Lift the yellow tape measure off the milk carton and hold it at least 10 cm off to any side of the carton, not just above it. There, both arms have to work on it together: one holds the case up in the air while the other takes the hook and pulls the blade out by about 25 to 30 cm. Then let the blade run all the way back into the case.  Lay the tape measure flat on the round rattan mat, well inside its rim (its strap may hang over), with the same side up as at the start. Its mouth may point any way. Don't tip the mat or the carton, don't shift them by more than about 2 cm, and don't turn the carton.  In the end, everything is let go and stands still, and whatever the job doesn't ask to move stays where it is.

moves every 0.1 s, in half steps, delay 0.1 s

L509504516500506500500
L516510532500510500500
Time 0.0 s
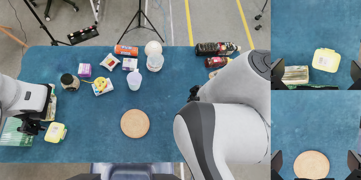C568 R549633278499600502500502400085e547549158 L423633278500600500500500400085e423549161

L540528580500526500500
L560546623498540499500
L576566655494550500500
L584584673489552500500
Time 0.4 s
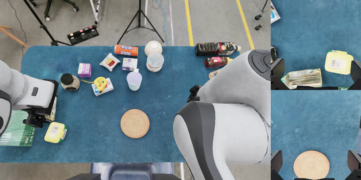C568 R549633278499600502500502400085e547549158 L429635290500600505485505401085e422546172

L585598678489554502500
L581606676489554500500
L575618668491554501500
L570622659493554502500
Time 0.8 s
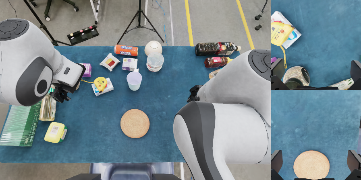C568 R549633278499600502500502400085e547549158 L441648313500600502459502409085e424542201

L562638641495554502500
L554650628495554502500
L538648596497554503500
L525640569497554503500
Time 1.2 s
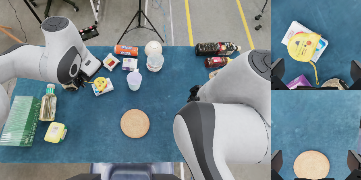C568 R549633278499600502500502400085e547549158 L450667331501600500436501423085e428547226

L513606544499544502500
L505574527499534502500
L500538517501522503500
L497516514501514503500
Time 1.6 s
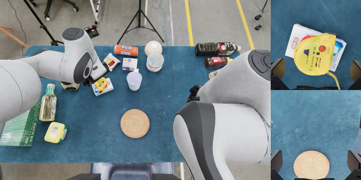C568 R549633278499600502500502400085e547549158 L452680335501600499424500435085e430553238

L496506511501508503500
L496506509501506503500
L495508507499506502500
L496508505
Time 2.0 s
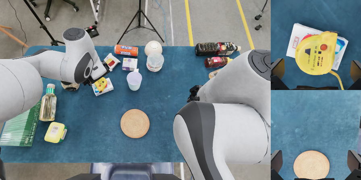C568 R549633278499600502500502400085e547549158 L452681336500600500422500437085e430554239

L496510505
L498510506
L500508504
L500506504
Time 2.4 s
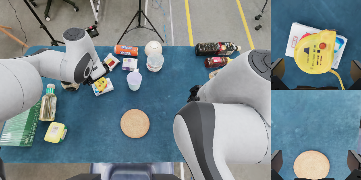C568 R549633278499600502500502400085e547549158 L452681336500600500421500439085e430554239

L501504503
hold
hold
hold
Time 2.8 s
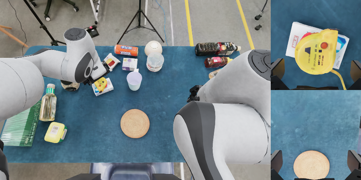C568 R549633278499600502500502400085e547549158 L452682336500600500421500439085e430555240

L499496497
L499498497
L499498497
L499498497
L499498497
L499498497
L499498497
L499498497
L499498497
L499498497
L501498498
L501506498500506500500
L502514501500512500500
L502532501500514500500
L503550503500514500500
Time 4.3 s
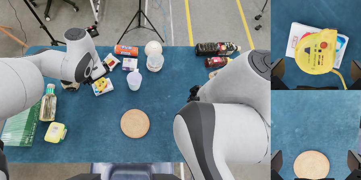C568 R549633278499600502500502400085e547549158 L452682336500600499418499442085e430555241

L503566503501510498500
L503574508503506499500
L503570508
L503562508
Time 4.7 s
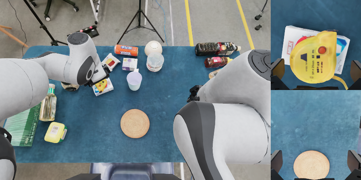C568 R549633278499600502500502400085e547549158 L452690336499600498416498446085e430557244

L503544510
L505532510
L504518512
L504512512
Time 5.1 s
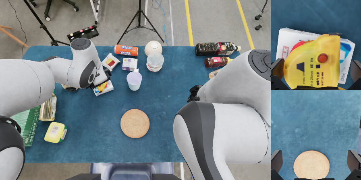C568 R549633278499600502500502400085e547549158 L452695335499600498416498446085e431560247

L502510511
L502510511
L502510511
L503510510
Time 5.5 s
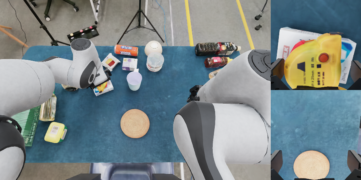C568 R549633278499600502500502400085e547549158 L452695336500600499416499446085e431560247

L502510507503498499460
L500506504500498500460
L499502502500498500460
L499500502500498500460
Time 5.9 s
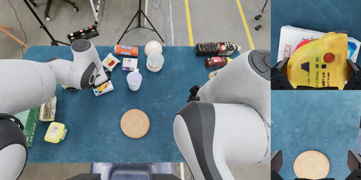C568 R549633278499600502500502400085e547549158 L452697337500600500416500446067e431561248

L500500500500498500460
L500500500500498500460
R498498506501504503460 L500490500500498500460
R494496511500506506460 L500480500
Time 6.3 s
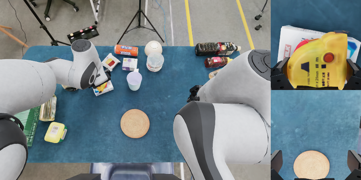C568 R549633278499600502500502400083e547549159 L452697337500600500416500446067e431561248

R485492528501516515460 L503452499
R474488546502524524465 L505426498
R467488560501530530479 L516392491497490503490
R466492568500532534490 L527366480493482506490
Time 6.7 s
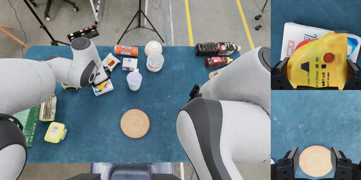C568 R547631281493600504493504400038e547549159 L452694338500600500416500446067e431560247

R463496574500532534500 L544352470486458514490
R463498576500532534500 L557350462481438523490
R461500575501532532500 L571364459476424525490
R457500574502532533500 L579378461471418525490
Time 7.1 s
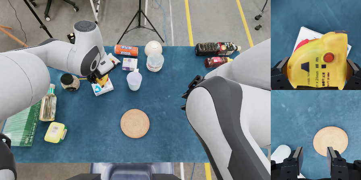C568 R542628291476597510475504403033e548546166 L460674335493599490435488425067e433556241

R455500573504532534500 L585398462468416522490
R456502571505532532500 L591412464465414519490
R459504570507534533500 L605430465460412509490
R459506570508534531500 L617442467458412503490
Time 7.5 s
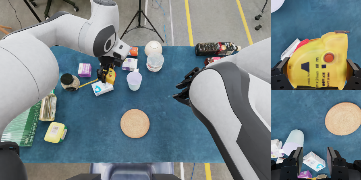C568 R536627300464591519459503409033e549544171 L471659329490595471476469408067e438558242

R459512570510534530500 L623450468456412496490
R458520565510532530500 L628452467458414493490
R458528561511532528500 L632452462457414488490
R460536555511532528500 L633448459459414484490
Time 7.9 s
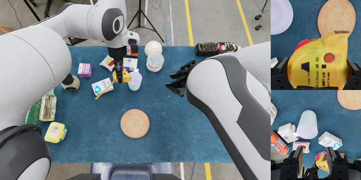C568 R531626309456584531446503416033e551543175 L486655325506589454514454412067e440563248

R464540550513532527500 L620450460458416480490
R467544543516532525500 L605450461460416476490
R475544533513524518500 L574458468468432477490
R480544524508518512500 L552466470477446481490
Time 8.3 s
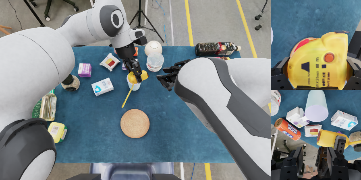C568 R525629317451574546433501426033e552542180 L503652322534578447543437436067e441565250

R487536517504510506500 L528466470486468486490
R492528514 L520462469493482489490
R498524510 L518456470497490490490
R500518506 L518454470499492491490
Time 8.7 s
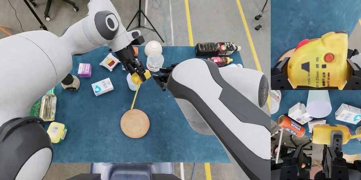C568 R523633319451571551428500430033e553542183 L506653322545573448550432447067e439564250

R500516506 L517456472497492490490
R500514506 L517458472497492490490
R500514506 L512466475498494493490
R500514506 L506476479
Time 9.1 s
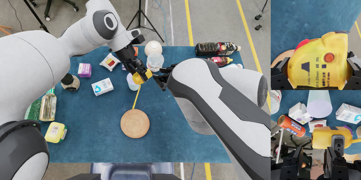C568 R523633319450570551428500430033e553542184 L507649320548571449549429449067e439562248

R499512504 L503488486
R499506504 L503496493
L503504499
R499496504 L503506503
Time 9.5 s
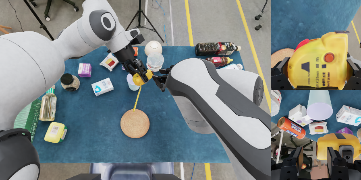C568 R523635320451571551428500430033e553542185 L507647318549571449550429450067e438559245

R501494503 L504506506
R501494503 L504504506
R499496502 L504502506
L504502506
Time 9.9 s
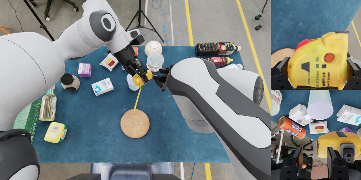C568 R523635320451571551428500431033e553542185 L508648318549571449550429450067e438559245

L502502507
L502502507
L502502507
L502502507
L502502507
L502502507
L500500504
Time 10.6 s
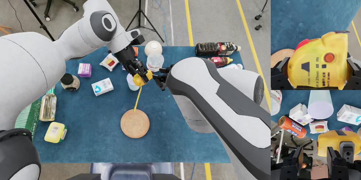C568 R523635320451571551428500431033e553542185 L508648318549571449550429450067e438560245

hold
hold
hold
L499498497
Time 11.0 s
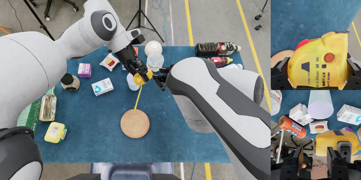C568 R523635320451570551428500431033e553542186 L508648319550571449549429449067e438560246

L497498497
R495504502 L497498497
R490508505 L497498497
R486514508 L497498497
R484518513
R487518517
R490518520
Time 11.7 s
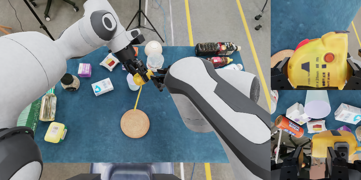C568 R520636320449570550429499430033e553541187 L508648319549570449549429450067e438560246

R494516521
R499514521
R501512520
R504510519
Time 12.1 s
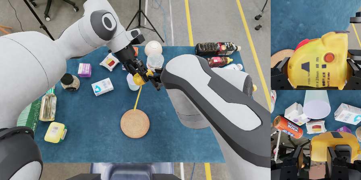C568 R519638322449570550429499430033e552541190 L508648319549570449549429450067e438560246

R504508517
R506506517
R507506515
R509506516 L503498497
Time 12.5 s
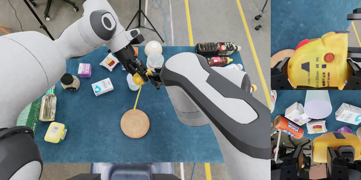C568 R519639323449570550429499430033e551541192 L507648319549570449550429450067e438560246

R511506517 L503498497
R513506518 L504498495
R511506517 L504500495
R510506514 L504500495
R508506514 L503500497
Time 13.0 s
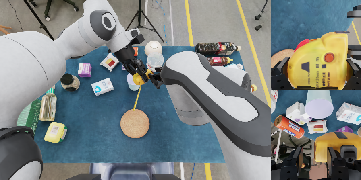C568 R519639324449570551429499430033e551541192 L507648319549571449550429450067e438560246

R508506514 L503500497
R508506514 L503500497
R508506514 L501500496
R507506511 L501500496
R505506510 L501500496
R505506508 L502498494
R503506508 L502498494
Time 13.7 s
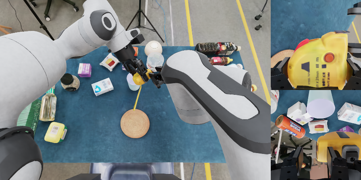C568 R520639324450570551429499430033e551541193 L508648319549571449550429450067e438560246

R505506508499500497467 L502498494
R505506508499500497467 L502498494
R505506508499500497469 L502498494
R505506504499500497484 L502498494
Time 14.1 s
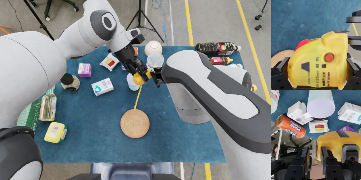C568 R520638325450570551429500430004e551541193 L508648319549571449550429450067e438560246

R505506504 L500498496
R504506501 L500498496
R503506503 L500498496
R503506503
R511504511
R516504515
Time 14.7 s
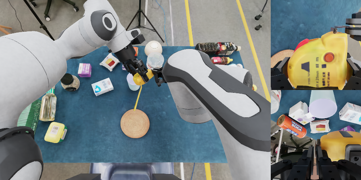C568 R521638325450570551428500430004e551541194 L508648319549571449550429450067e438560246

R535504532
R552504550
R577502574
R597502594
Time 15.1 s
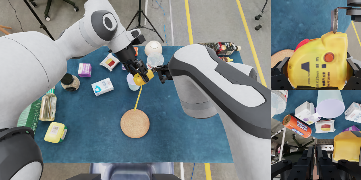C568 R527638330451569552428501431004e551541199 L508648318549570449549429450067e438560246

R611502608 L495500502
R614502616 L495500502
R614502616 L494502504
R614502616 L494502504
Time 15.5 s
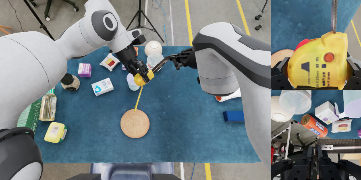C568 R542638344450569553428500431005e550543210 L509648318549570448549429450067e438560246

R613502614 L494502504
R613502614 L494502504
R602502598 L495502502
R590502585 L497502503
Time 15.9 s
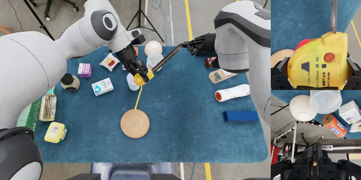C568 R560638363450569553428501431005e551549228 L508648318549570449549429450067e438560246

R565502559494498498496
R547500539494498498496
R528498517494498498496
R516496502494500498496
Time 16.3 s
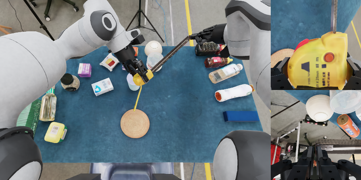C568 R568639372450569553428501430005e552554237 L508648318549570449550429450067e438560246

R511494493494500498496
R508494490494500500496
R509494488494500500496
R509494488494500500496
R509494488494500498496
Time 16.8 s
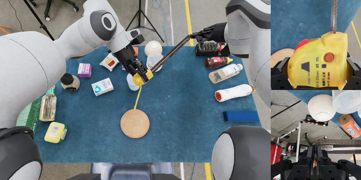C568 R568639372450569552428501431005e553554239 L508648318549570449550429450067e438560246

R508494490
R505496491
R503496493
R500496494 L499500504
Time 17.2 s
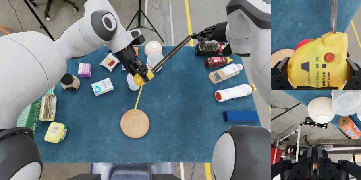C568 R569639372451571551428500431005e553554239 L508648318549570448549429450067e438560246

R500498494 L497502503
R498496493 L497502503
R498496493 L497502503
R498498495 L497500503
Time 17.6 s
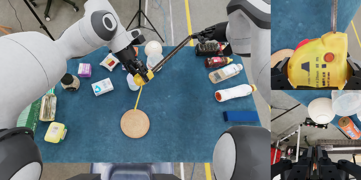C568 R569639372451571551428500431005e553554238 L508648318549570449549429450067e438560246

R498498495 L497500503
R498500495
R498500495
R498502495
R498502495
R498502495
R500500496
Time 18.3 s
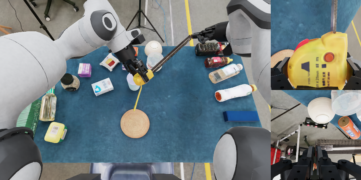C568 R569639372451571551428500431004e553554238 L508648319549570449549429449067e438560246

hold
hold
hold
hold
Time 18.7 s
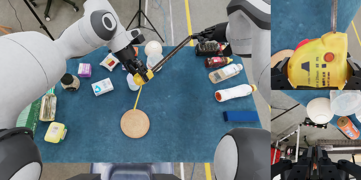C568 R569639371451571551428500431004e553553237 L508648319549571449549429449067e438560246

hold
R491500490
R480500480
R445500447
R415498419
R392498395
R381496380
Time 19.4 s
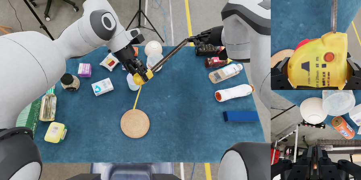C568 R560639363451571551428499431004e552549229 L507648319549571449549429449067e438560246

R379496373 L503502497
R381498374 L506502496
R386498378 L506502496
R389498381 L506502496
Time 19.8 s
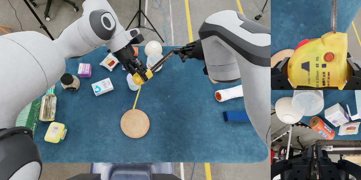C568 R542639346451572550429501429005e550543213 L507648319549571449549429450067e438560246

R401498394 L505500498
R413498409
R433500430502504505496
R449500449502504505496
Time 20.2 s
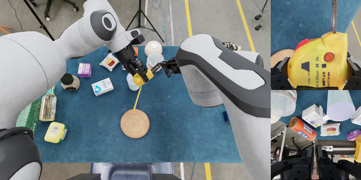C568 R529638332451572550430501429005e550541200 L508648319549570449549429449067e438560246

R467502468500504506496
R481502482500506506496
R489502494500506506496
R496502500500506504496 L495500502
